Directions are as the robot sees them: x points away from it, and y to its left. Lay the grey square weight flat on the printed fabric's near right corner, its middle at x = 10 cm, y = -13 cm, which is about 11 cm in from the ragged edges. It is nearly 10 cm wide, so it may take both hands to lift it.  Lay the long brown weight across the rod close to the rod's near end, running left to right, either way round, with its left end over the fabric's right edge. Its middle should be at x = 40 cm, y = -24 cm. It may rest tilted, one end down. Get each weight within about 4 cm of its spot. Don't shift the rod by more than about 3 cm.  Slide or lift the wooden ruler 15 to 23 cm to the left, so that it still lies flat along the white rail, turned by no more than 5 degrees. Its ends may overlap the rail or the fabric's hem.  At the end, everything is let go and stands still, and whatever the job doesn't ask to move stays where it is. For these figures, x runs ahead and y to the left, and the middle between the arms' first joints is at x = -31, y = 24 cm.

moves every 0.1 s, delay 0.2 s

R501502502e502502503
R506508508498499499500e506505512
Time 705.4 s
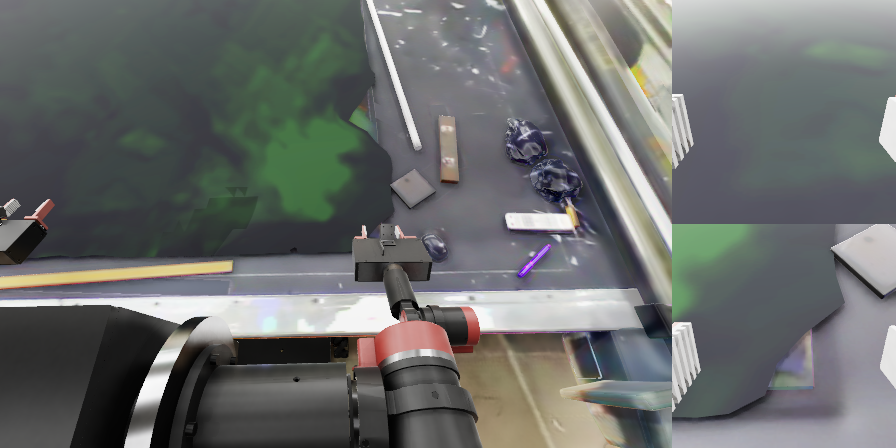C564 R526658325498561579600501502070e542642204 L320654339495533594600505503070e325646199

R511515515495498498500e512510525
R516519522494497498500e517512536
R521520528492496497500e521512545
R526517533491496497500e523510554
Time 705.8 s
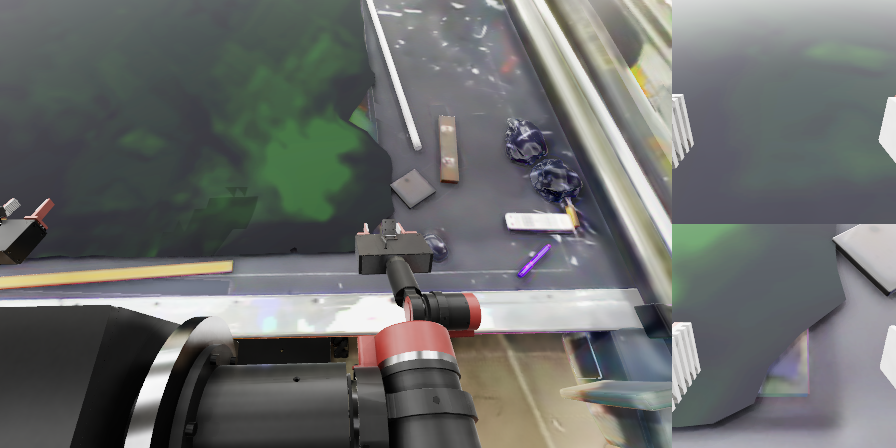C564 R529665331496566575600500506070e545645214 L320654339495533594600505503070e325646199

R531511536491496497500e525504557
R535504536491497498500e526498559
R537496535491498498500e526492558
R537488531492498499500e525487554
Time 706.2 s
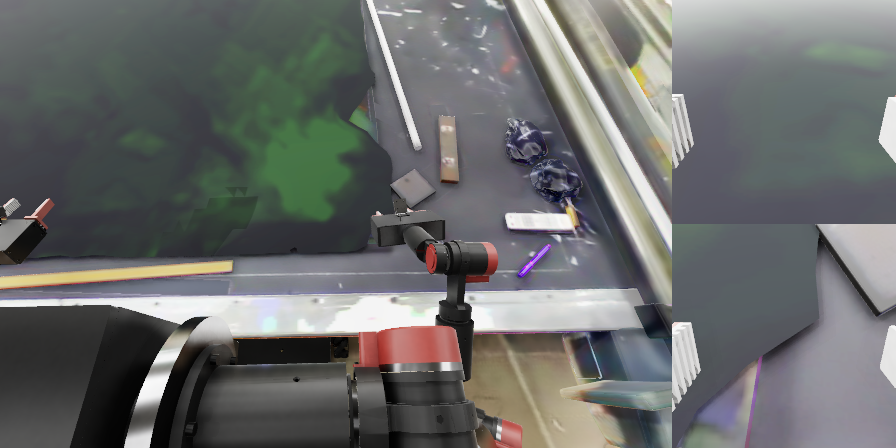C564 R540671346494577563599497513070e554646237 L320654339495533594600505503070e325646199

R536482527493499500500e522483547
R533479522494500501500e520482540
R528479516496500501500e516482531
R521482510497500501500e512486521
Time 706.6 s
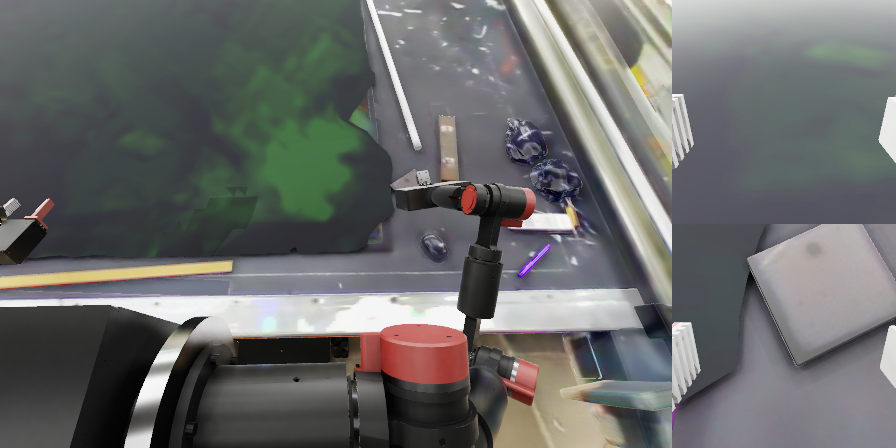C564 R553666358491584553599499517070e563641257 L320654339495533594600505503070e325646199

R513488506e507491513
R507495502e503497504
R504499500
R503500500
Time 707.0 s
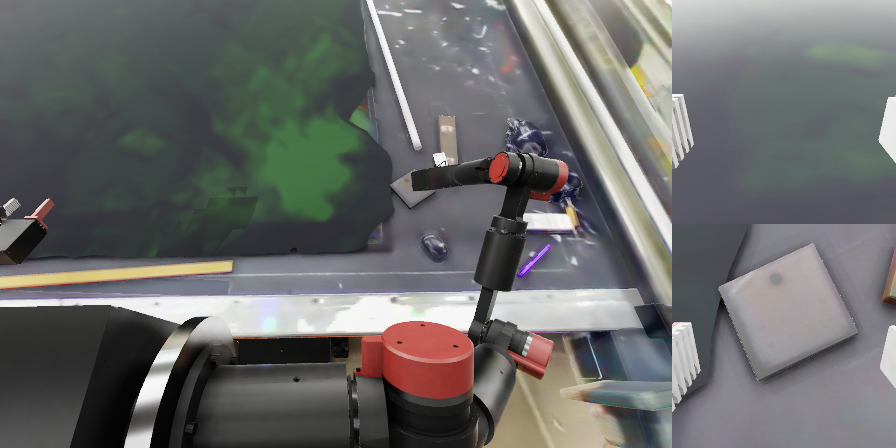C564 R558660361490585551598501518070e566637265 L320654339495533594600505503070e325646199

R503500500
R503500500
R503500500
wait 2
Re500500501
R499501501500498499500e500499502
R498504503499495498500e500499504
R497506505499493497500e499499507
R496507507499491496500e498499508
R496508508498489495500e498498510
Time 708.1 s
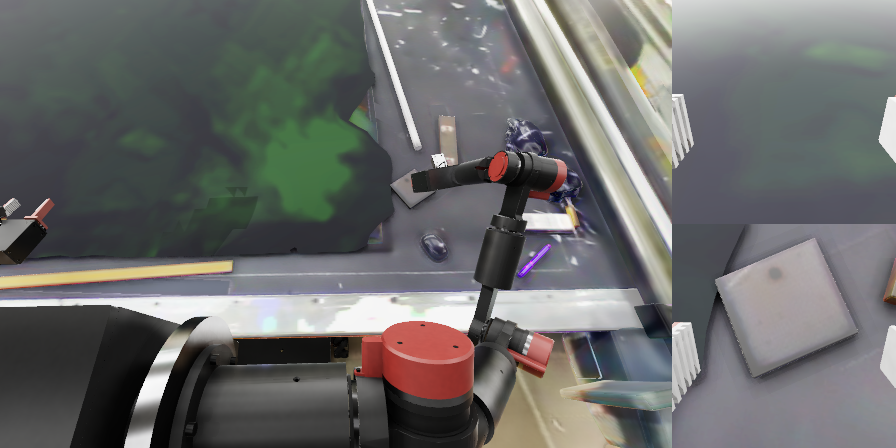C564 R558662362490586549597498524070e566636267 L320654339495533594600505503070e325646199

R496509509498487494500e498497511
R495511509498486493500e498497512
R495512510498484493500e497497513
R495512511497483493500e497496515
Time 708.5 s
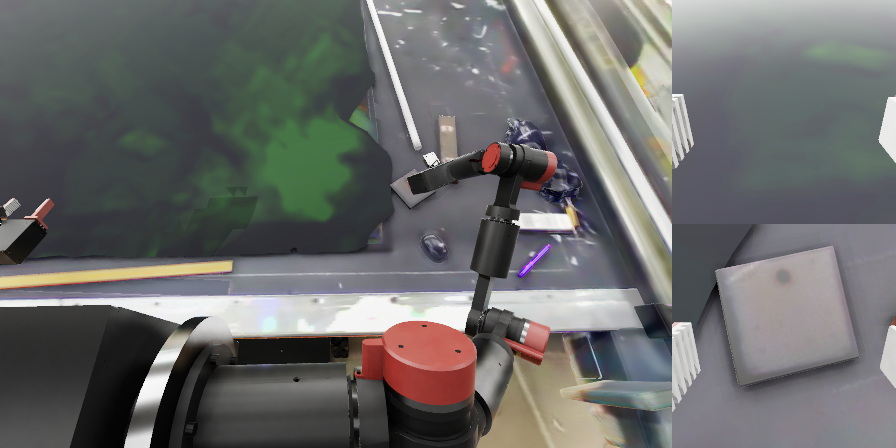C564 R556667365489589545590490543070e565635271 L320654339495533594600505503070e325646199

R495513511497482492500e497495516
R496513511498480491500e497495515
R497513511497480491500e496494516
R497512511497479491500e496493518
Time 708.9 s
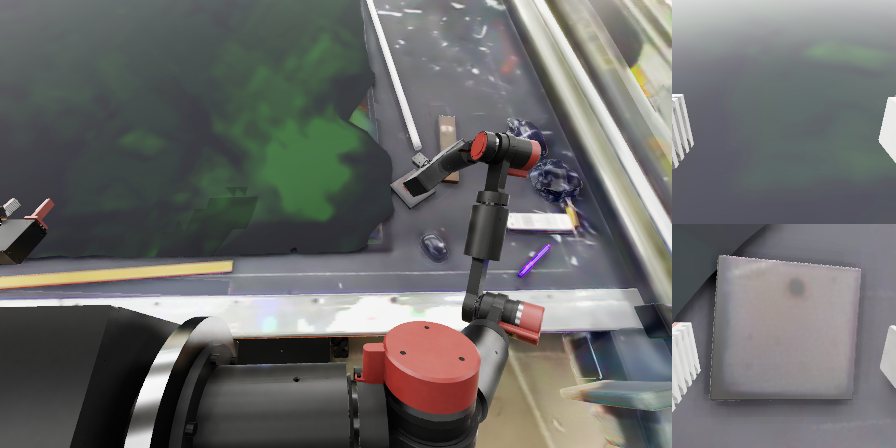C564 R554673370488592538571481568070e564633278 L320654339495533594600505503070e325646199

R499512511497479490500e497492517
R501512510497479490500e497491517
R502510510497478490500e496491517
R504510509496478490500e496490518
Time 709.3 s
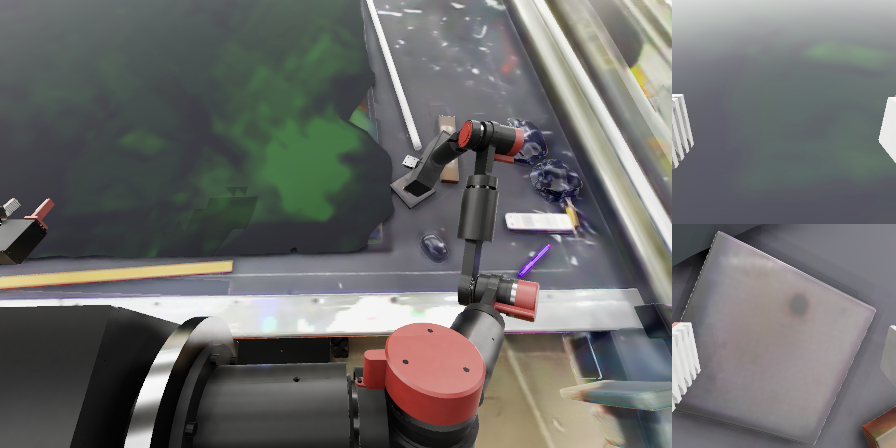C564 R554678374491595531541476588070e562630285 L320654339495533594600505503070e325646199

R506509508496478491500e497489517
R507507508496479491500e497489516
R509506507496480491500e497488516
R510504506496480491500e497488515
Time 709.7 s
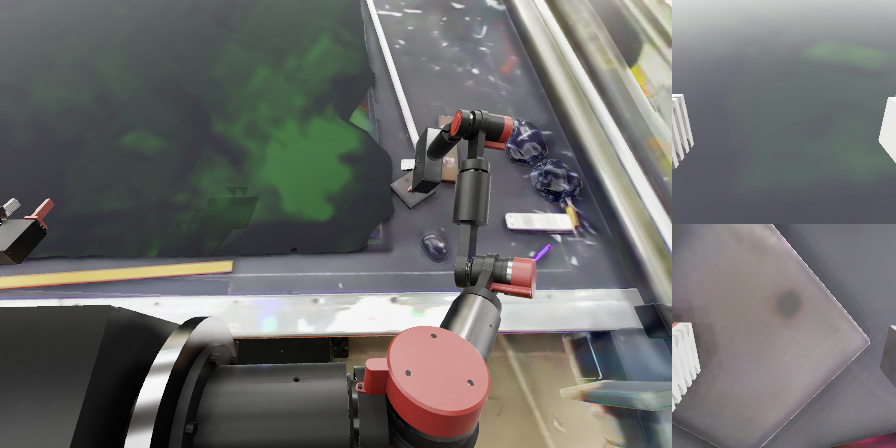C564 R556683378496597523505477597070e561625292 L320654339495533594600505503070e325646199

R512503506495481492500e497488514
R513502505495482492500e497488514
R513500504496483493500e498489511
R513500504496485494500e498490510
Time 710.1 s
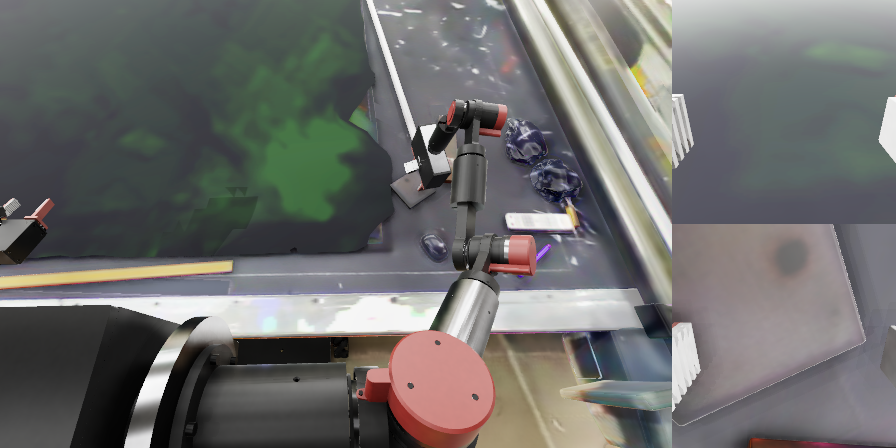C564 R561684380503599516473485595070e559620298 L320654339495533594600505503070e325646199

R513499503496487494500e498490509
R512498503497488494500e498491508
R511498502497489495500e499492507
R510498501497491496500e499493506
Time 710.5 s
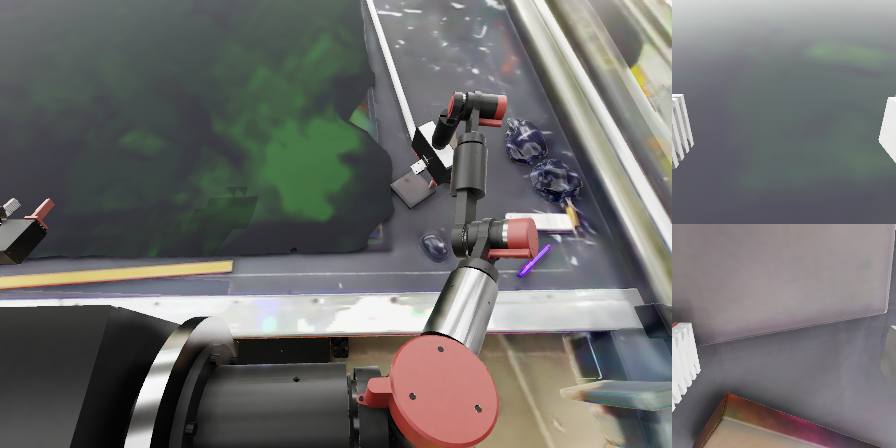C564 R567684381510599513452494587070e558616302 L320654339495533594600505503070e325646199

R508498501498494497500e498494505
R506498501498496498500e499496504
R503499501499497499500e499497503
Re500499501
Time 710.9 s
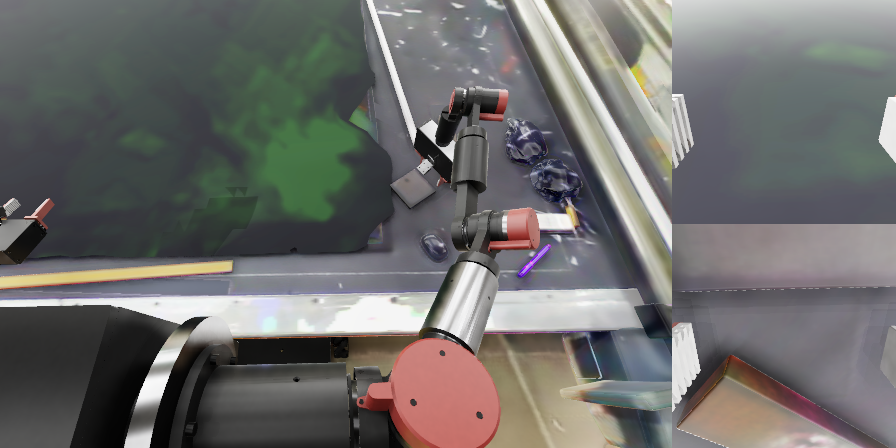C564 R571684382513599510443499582070e558614303 L320654339495533594600505503070e325646199

hold
hold
hold
hold
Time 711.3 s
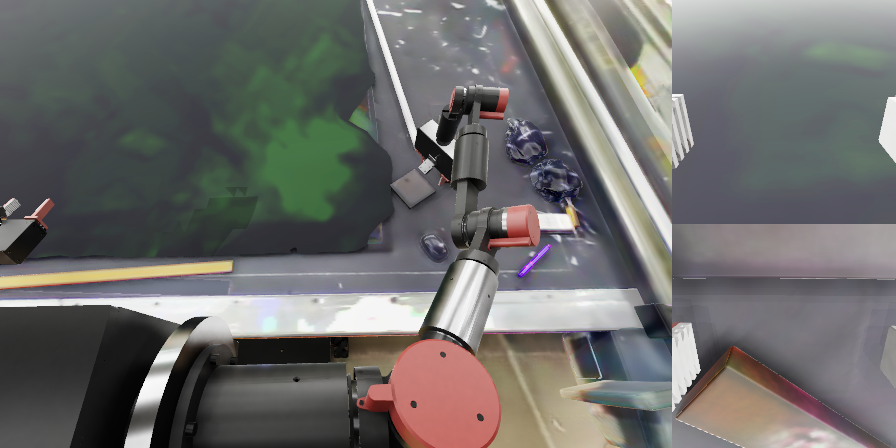C564 R571683382514599510442500581070e558613304 L320654339495533594600505503070e325646199

R500504500
R500508500
R500509500
R500509500
R498507499
R497504498
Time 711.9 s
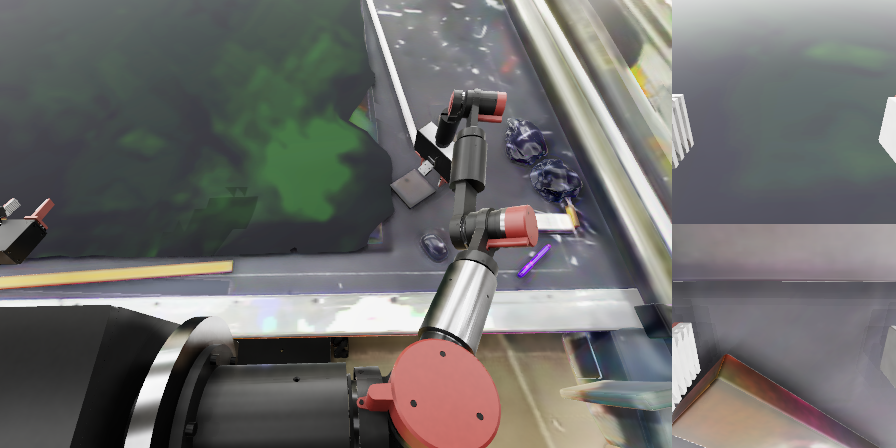C564 R571687382514598511442499581070e557614304 L320654339495533594600505503070e325646199

R496502497
R494501496e494508497
R496500493500508500500e494509497
R498501489500516500500
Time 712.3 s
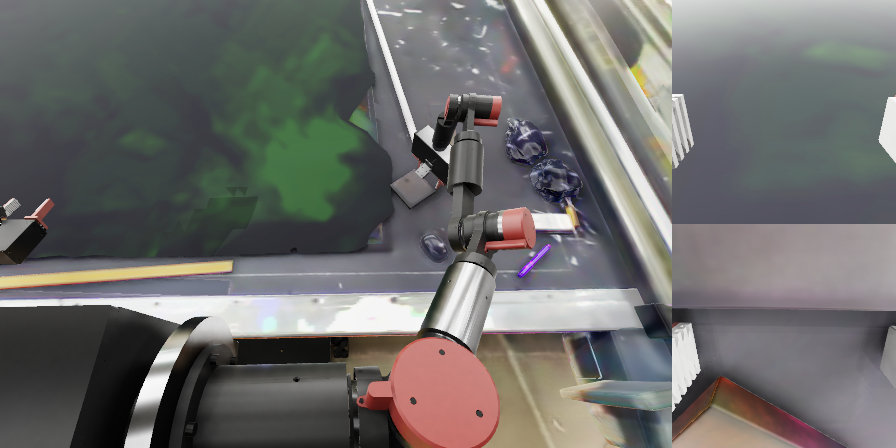C564 R570688381514598511442499581070e557616303 L320654339495533594600505503070e325646199

R498500489500517500500
R496501488499517500500
R495501488499517500500
R495500488500517500500
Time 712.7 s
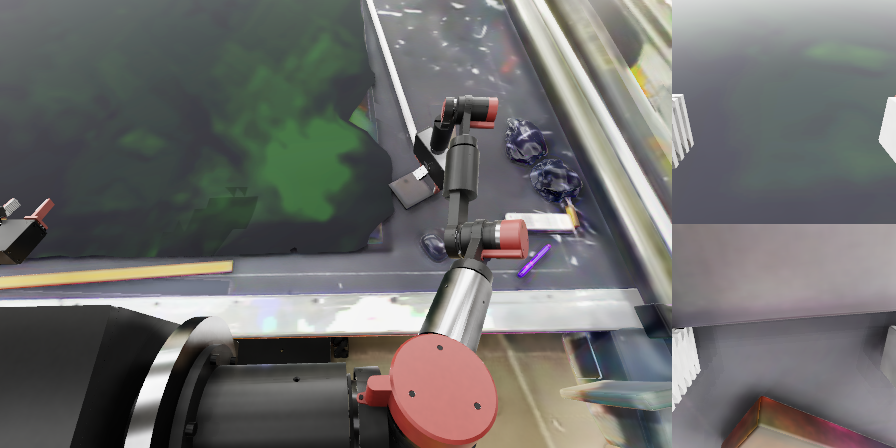C564 R569688376517598506464500593070e556619301 L320654339495533594600505503070e325646199

R494500489500517500500
R493501490500517500500
R491500493500512501500e491508499
R489500495500508501500e490507500
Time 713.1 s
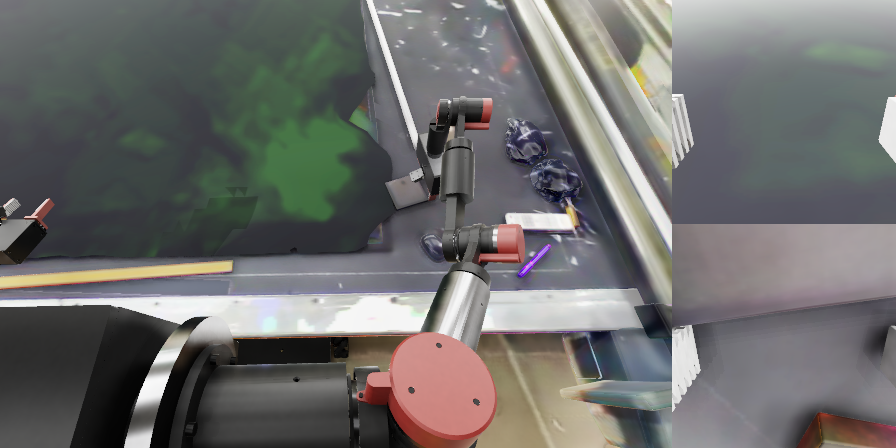C564 R567688371518598502490500599070e555621300 L320654339495533594600505503070e325646199

R489501497500505500500
R492501500
R492500500
R491500500
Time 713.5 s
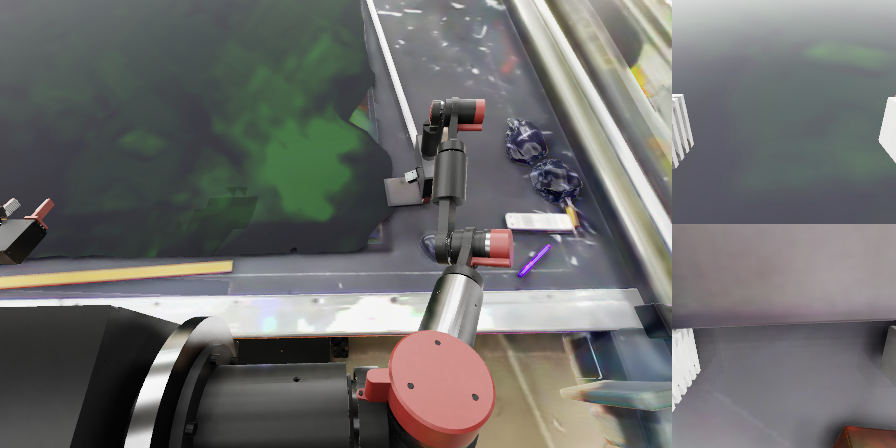C564 R564688370518598500496500600070e552623300 L320654339495533594600505503070e325646199

R501500500
R509499500
R506500501
R504500496500506502500
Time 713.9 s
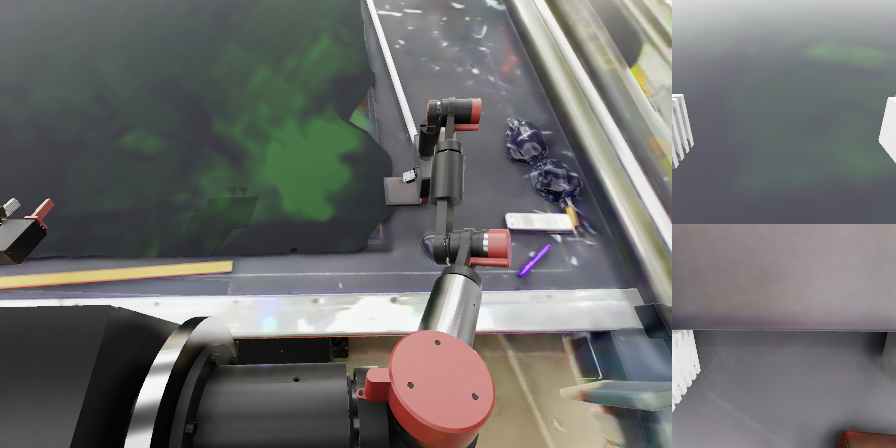C564 R563688370518598500497500600070e552623300 L320654339495533594600505503070e325646199

R506500491501511502500
R507500489501514502500e501506494
R506500488501515503500e500505494
R504500489501516503500
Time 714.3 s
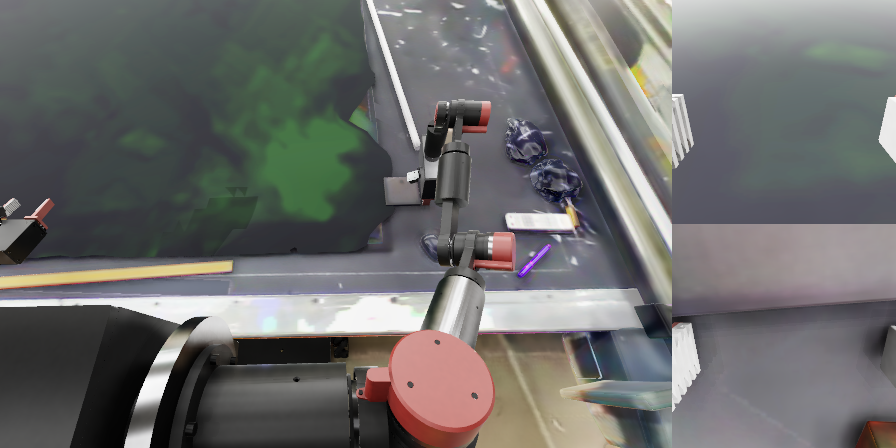C564 R566688367515599499511499599070e553624298 L320654339495533594600505503070e325646199

R504500490501517503500
R501500491501518503500
R499501491500518503500
R497501492501517503500
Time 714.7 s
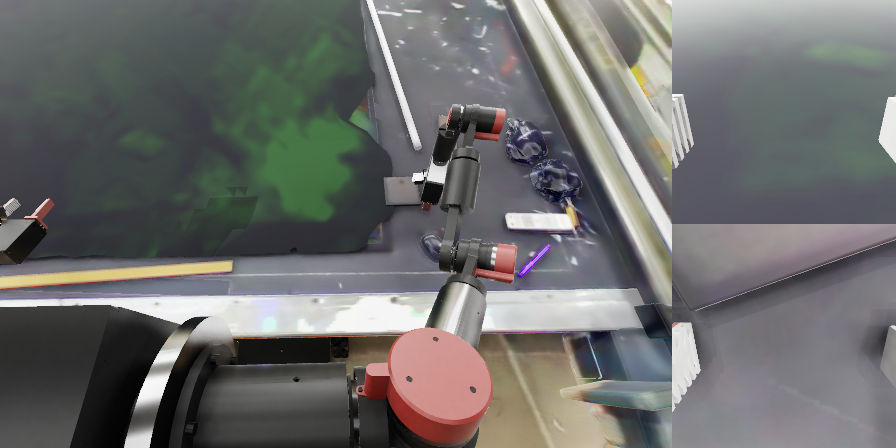C564 R567688363509600498537499593070e554625296 L320654339495533594600505503070e325646199

R495500493501517503500
R492500493501517503500
R490500494501517503500
R489500495501515503500
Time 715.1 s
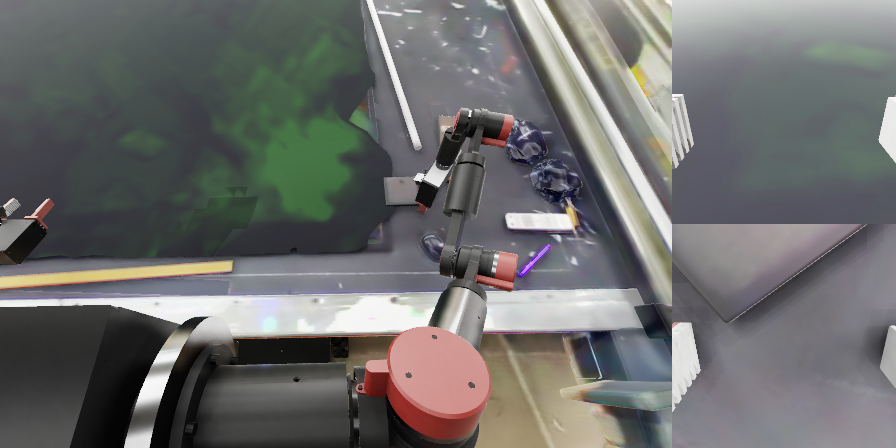C564 R565688360504600497561500579070e554627294 L320654339495533594600505503070e325646199

R488500496501513503500
R493500497500507501500
R494500497500506501500
R491500498500508502500
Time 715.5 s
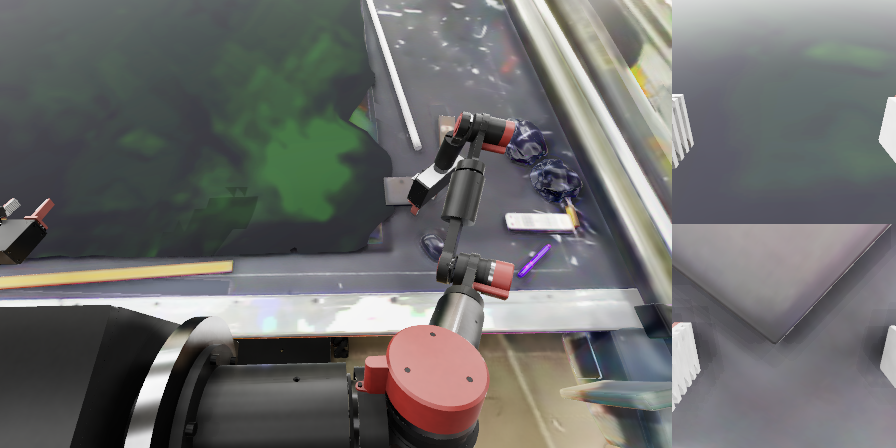C564 R561688358500600498575502566070e553629292 L320654339495533594600505503070e325646199

R492501498500507501500
R493500498500506501500
R493500498500505501500
R493500499501505501500
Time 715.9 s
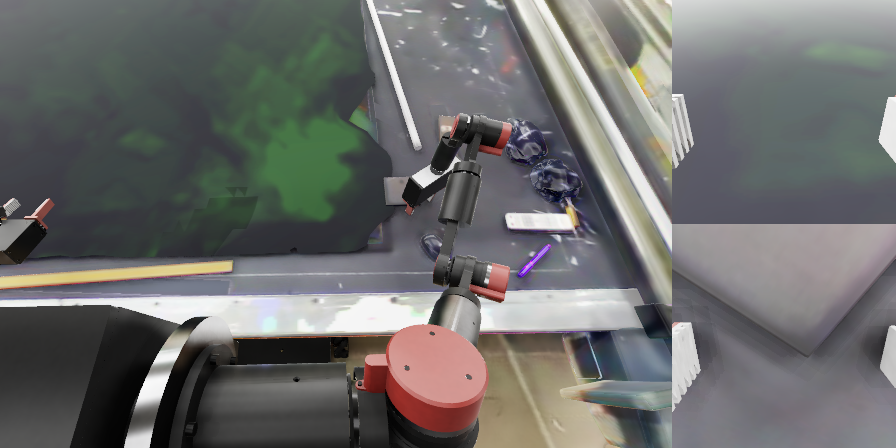C564 R558688357498600498582503558070e552631291 L320654339495533594600505503070e325646199

R494500499500504501500
R495502499
R495502500
R496502500
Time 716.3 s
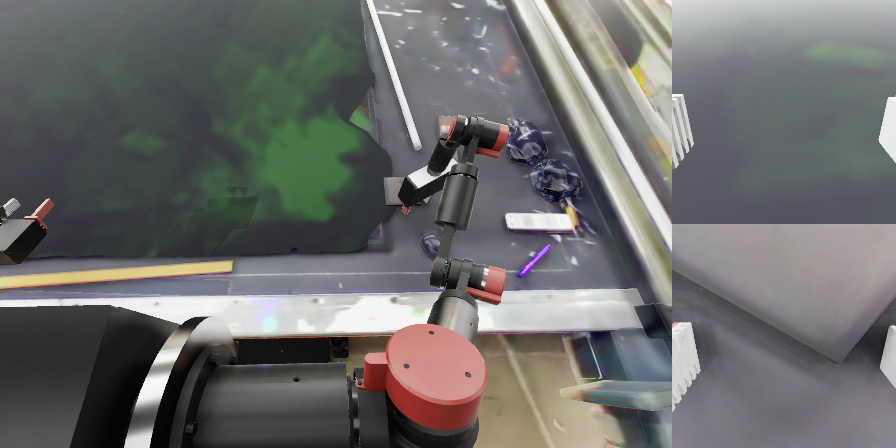C564 R556688357496600498585504553070e551632291 L320654339495533594600505503070e325646199

R497501499
R497500499
R497500500
R497501500
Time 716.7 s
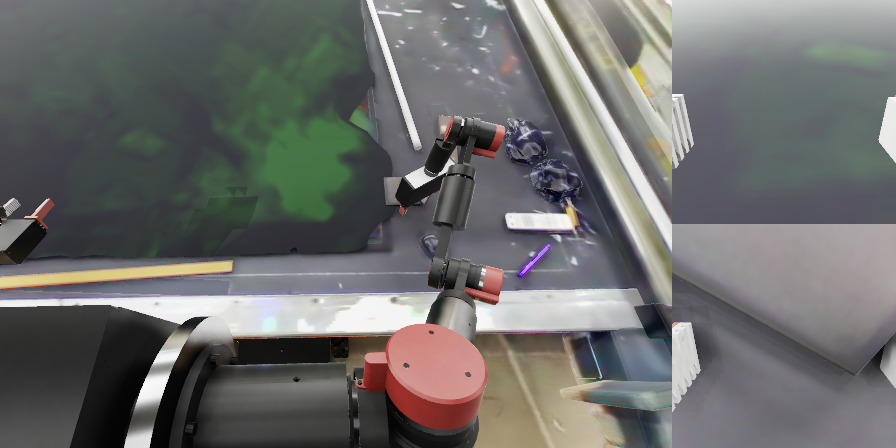C564 R554688356496600498585504553070e550632291 L320654339495533594600505503070e325646199

R497501500
R496500500
R496500500
R496500500
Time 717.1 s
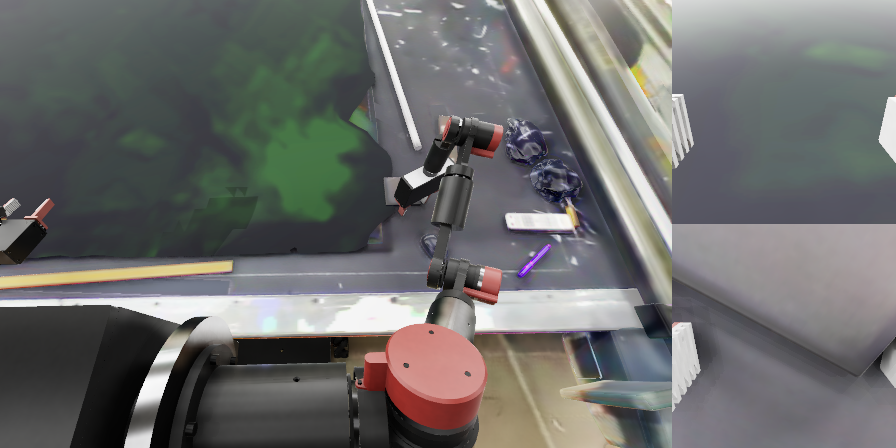C564 R554688357497600498586503552070e550633291 L320654339495533594600505503070e325646199

R496500500
R495500500
R495500500
R494500500
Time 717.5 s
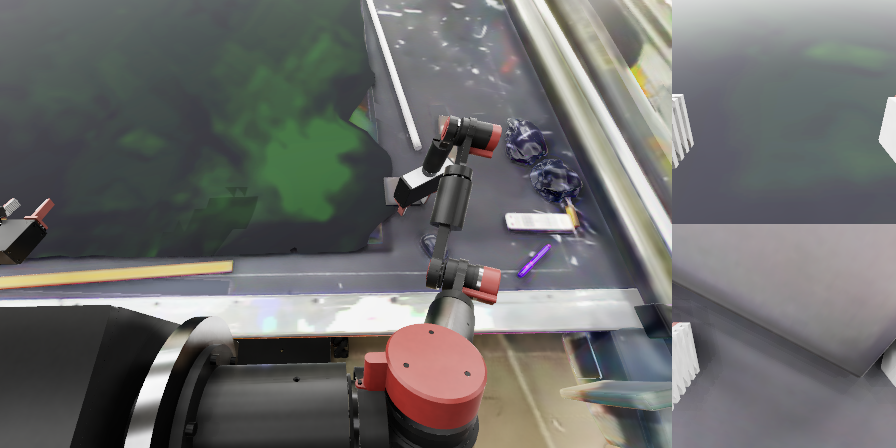C564 R554688357498600498586503551071e549633291 L320654339495533594600505503070e325646199

R494500500
R494500499
R495500499
R496500500
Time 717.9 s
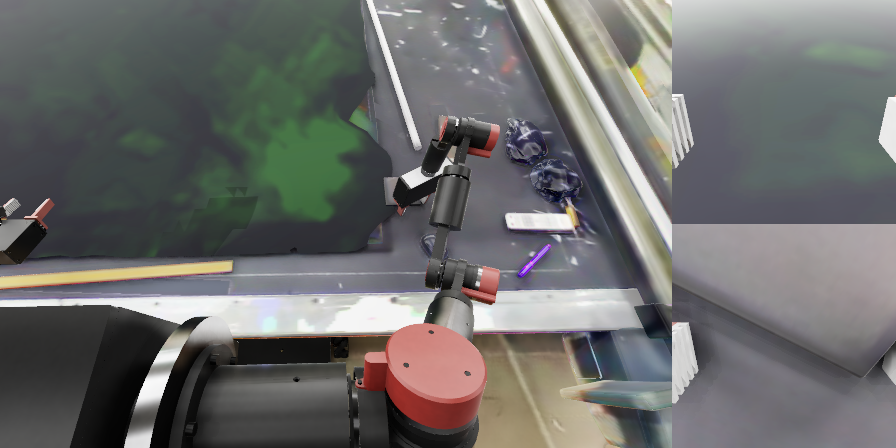C564 R554688357499600498587502550072e549633291 L320654339495533594600505503070e325646199

R495500500
R495500500
R495500500
R495500499
R496500500
R496500500
R495500500
R495500500
R496500500
R496500500
R495500500
R501501499
R507502500
R508501500
R501500500
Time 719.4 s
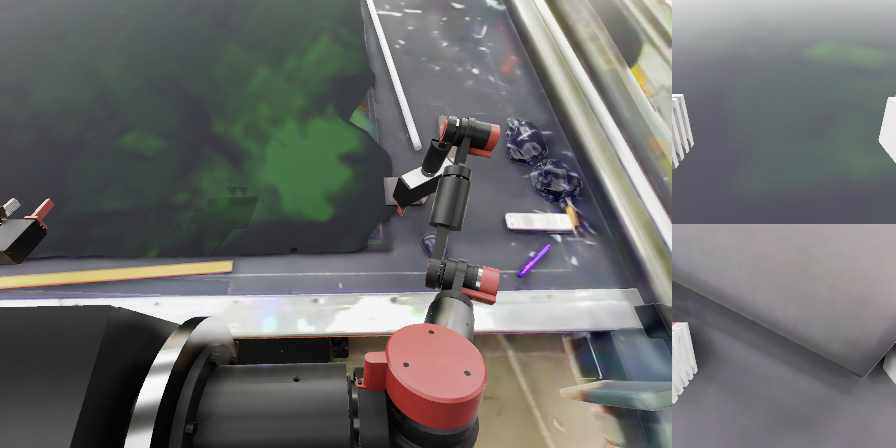C564 R554688357497600498586503552072e549633291 L320654339495533594600505503070e325646199

R494501500
R493500500
R493499500
R494495500503499502500
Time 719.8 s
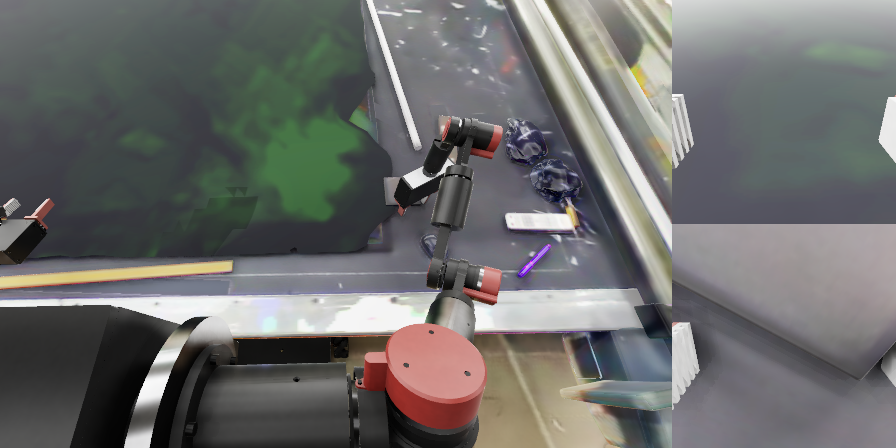C564 R554688357498600498586503551071e550633290 L320654339495533594600505503070e325646199

R496491500506499503500
R495492499511499505500
R494494499516499507500
R495497499517498508500
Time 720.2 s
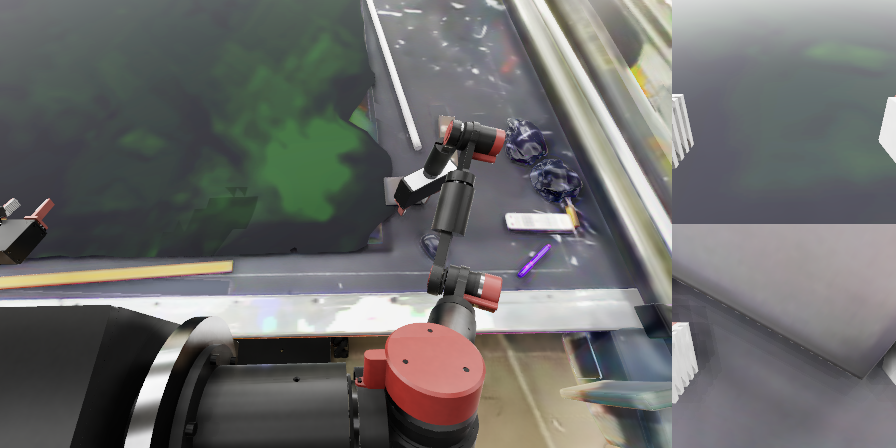C564 R554686357495600508587501550072e551636284 L320654339495533594600505503070e325646199

R495498498516498509500
R495498498515498509500
R495499498515498509500
R494499499516498509500
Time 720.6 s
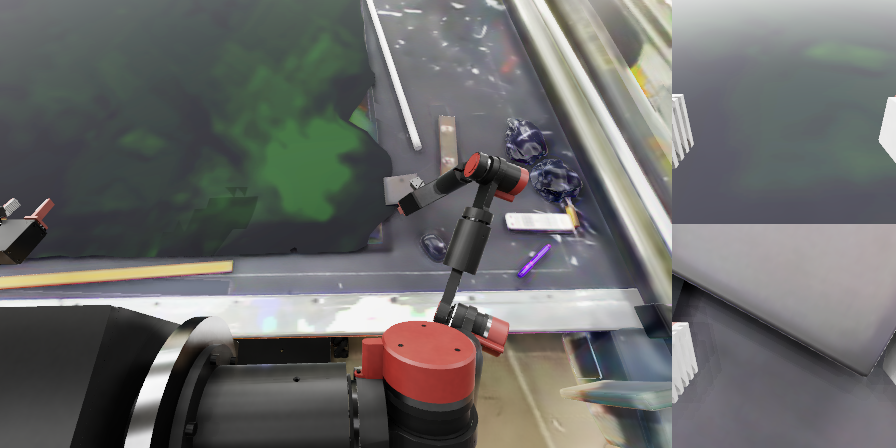C564 R553684357482593532587499550072e553643269 L320654339495533594600505503070e325646199

R494499499516498509500
R494499499516498510500
R495499499516498510500
R493497500514501509500
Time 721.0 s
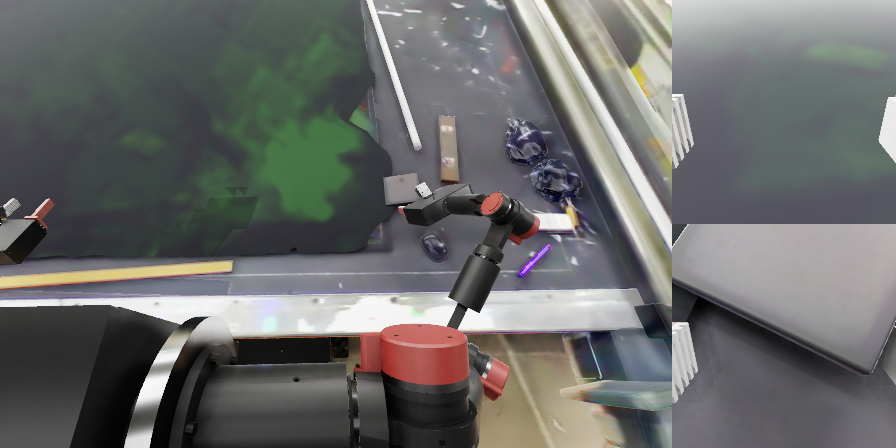C564 R553684357470579553587500550072e551647255 L320654339495533594600505503070e325646199

R493496501513504509500
R492494501510507509500
R492492502506511509500
R493491503503512508500
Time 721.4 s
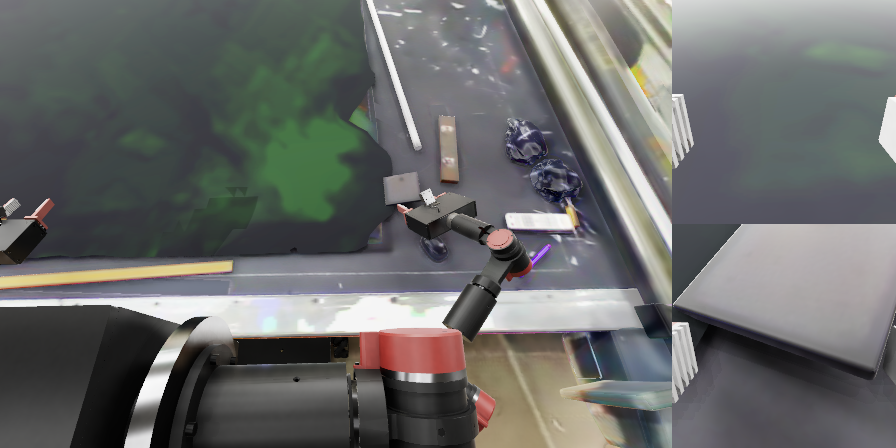C564 R551681358465562570590503543072e544651246 L320654339495533594600505503070e325646199

R493490503501512509500
R493490502500510508500
R493490502499509508500
R493489503498508509500
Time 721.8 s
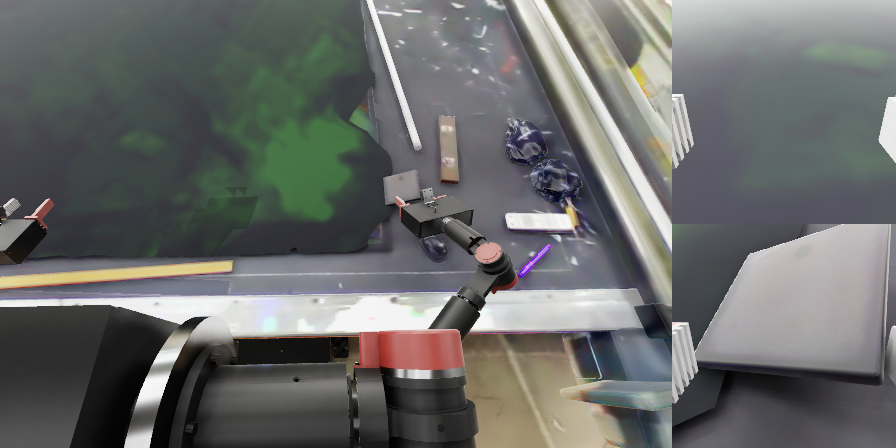C564 R550677359471557577596512526072e536653244 L320654339495533594600505503070e325646199

R493489503498507509500
R494491502499506508500
R495493501499504507500
R494493501499503507500
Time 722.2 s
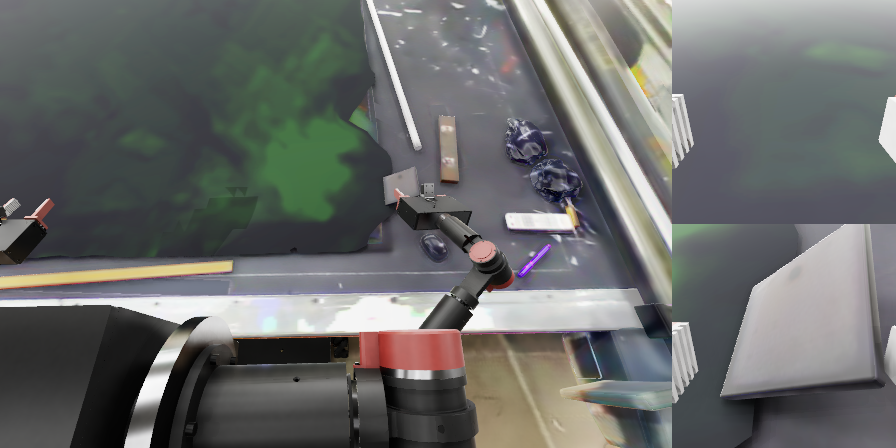C564 R548672360474555579596525514072e532654245 L320654339495533594600505503070e325646199

R494493501499503507500
R493494501499503508500
R492494501500503509500
R491495501500503508500
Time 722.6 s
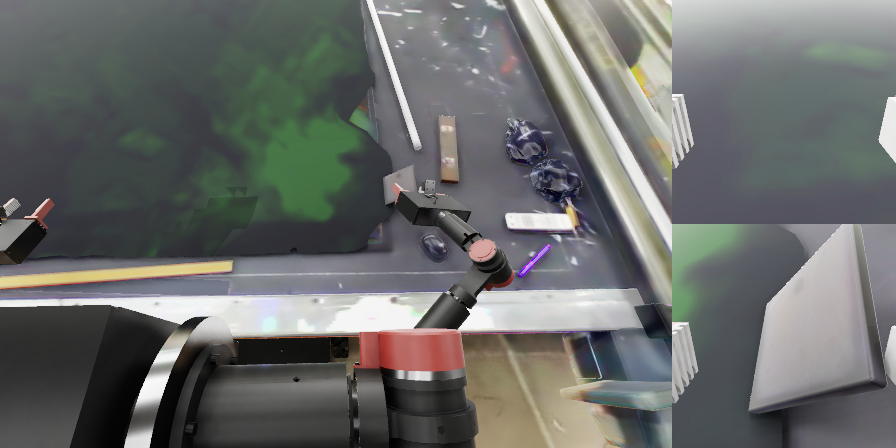C564 R547669361473553580593534509072e530654246 L320654339495533594600505503070e325646199

R490496501499503508500
R491496500499503508500
R492496501500504508500
R496499504500502502481
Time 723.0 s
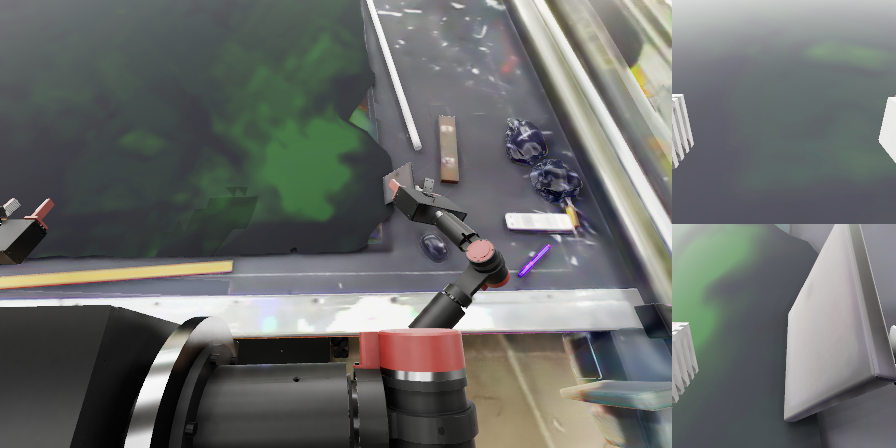C564 R544667361470551581589546504072e527654247 L320654339495533594600505503070e325646199

R500503506500500496481
R501504507500500494472
R501503507500500494479
R500502504500499496488
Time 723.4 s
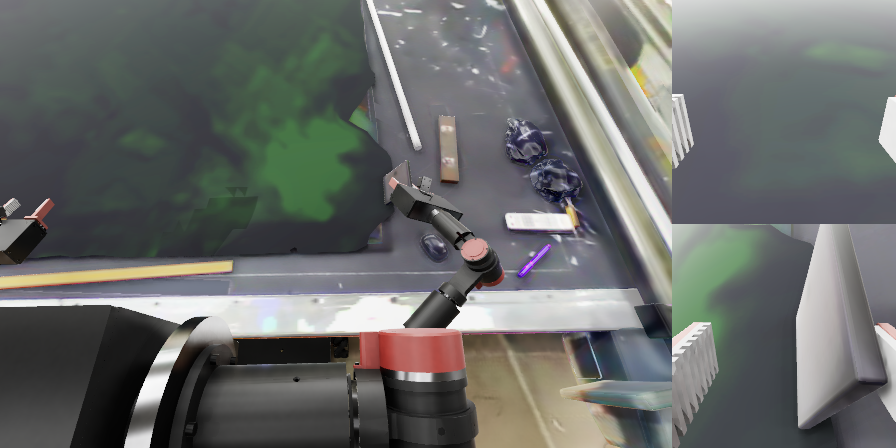C564 R543668363473551582590544502047e526654248 L320654339495533594600505503070e325646199

R500502504500499496479
R501502505500500495480
R501501503500500497489
R500502503500500498479
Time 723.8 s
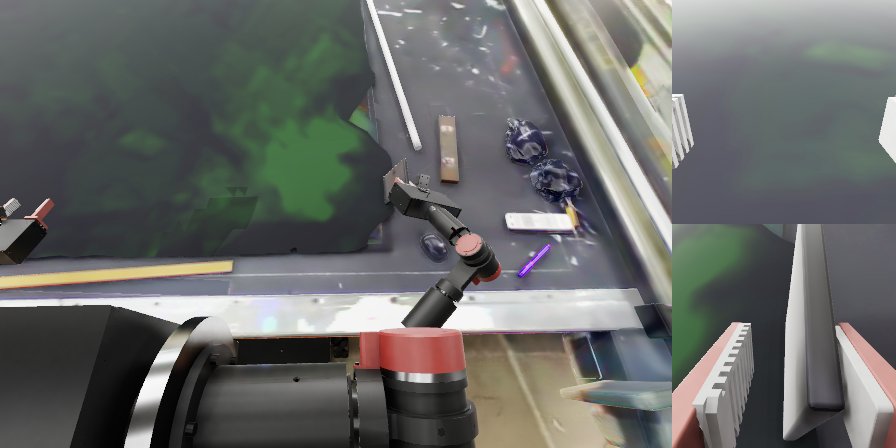C564 R544669365477553581593538502021e525654248 L320654339495533594600505503070e325646199

R500502504500500497480
R500501502500500498491
R500500500500500500491
R499496500500499500491
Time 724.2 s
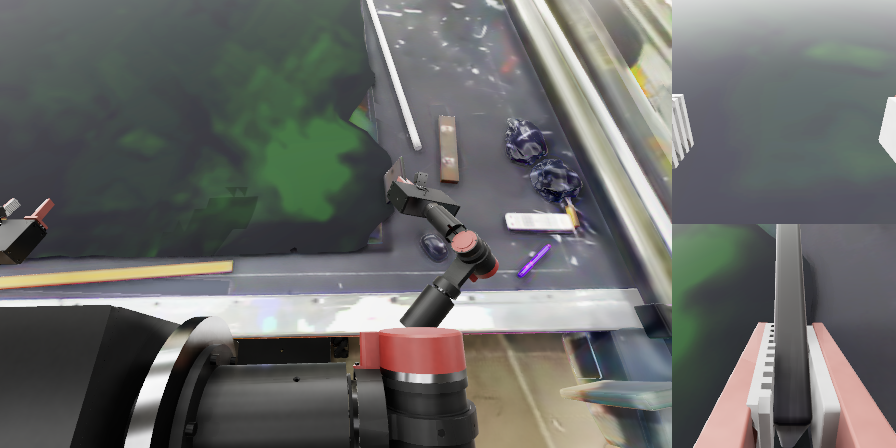C564 R543669366478553582594535503009e525654249 L320654339495533594600505503070e325646199

R499492500
R500491500
R500489500
R499492501
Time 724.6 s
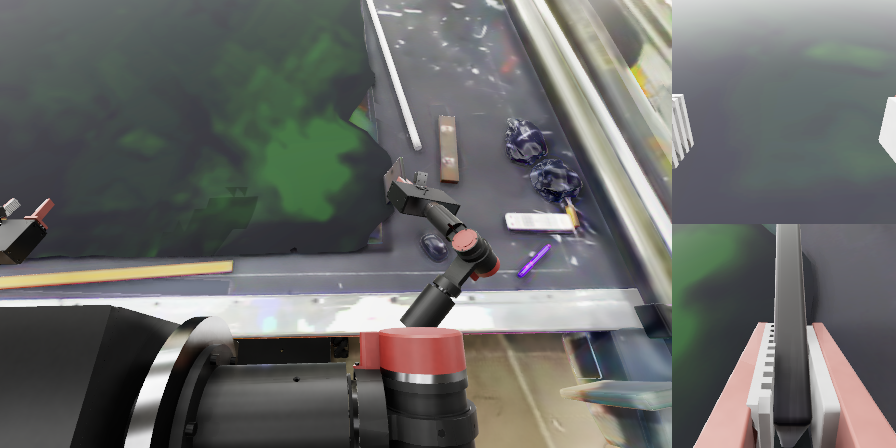C564 R543668366478555580594534503009e526654250 L320654339495533594600505503070e325646199

R500496501
R500498501
R500498501
R500498501
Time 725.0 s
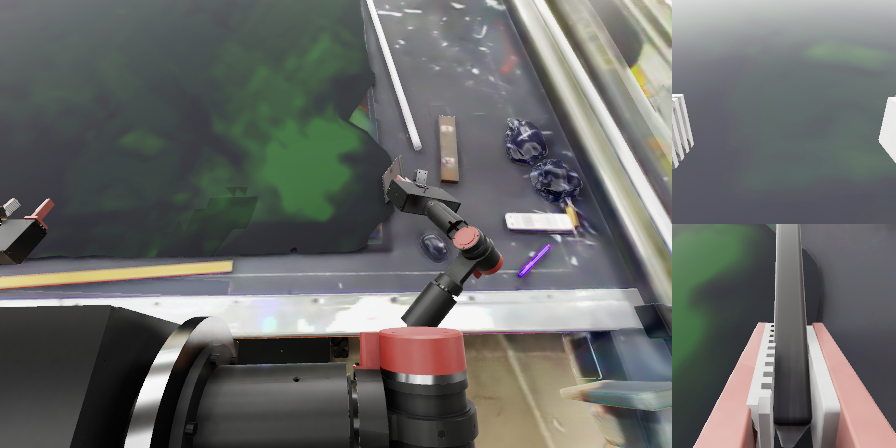C564 R542666366477555580594534504009e526654250 L320654339495533594600505503070e325646199

R500498501
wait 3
R494497498500500503491
R489495496500500505491
R489495495500500505491
R489499493500500505491
R490501491500500505491
R490502490500500505491
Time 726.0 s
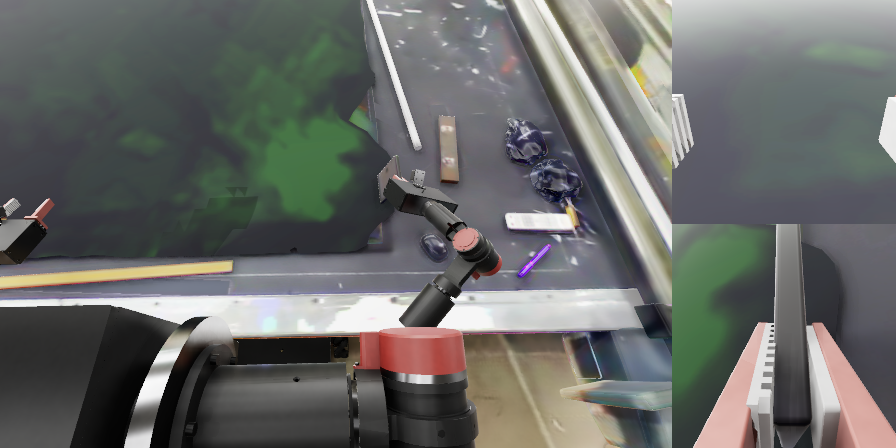C564 R538664364473553581591541503009e524654249 L320654339495533594600505503070e325646199

R493502493
R493502493500500503491
R492502490500500504491
R490502489500500505491
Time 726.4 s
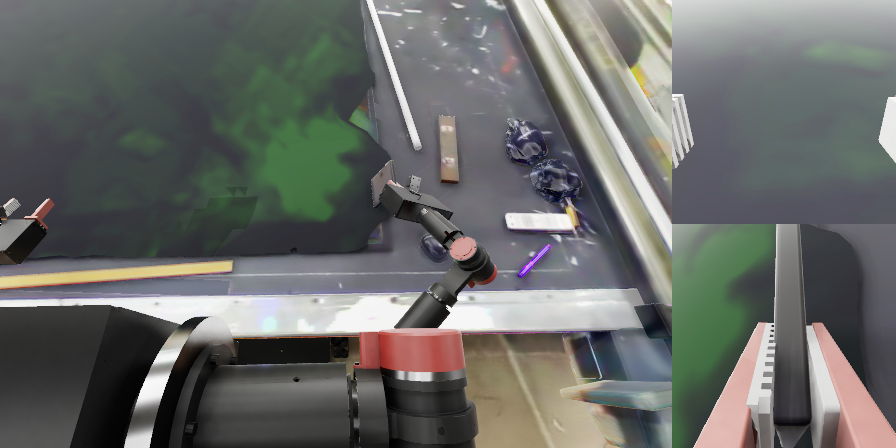C564 R535665360470551581589546503009e521655245 L320654339495533594600505503070e325646199

R493502493500500503491
R493502493500500503491
R491502490500500504491
R490502490499500505491
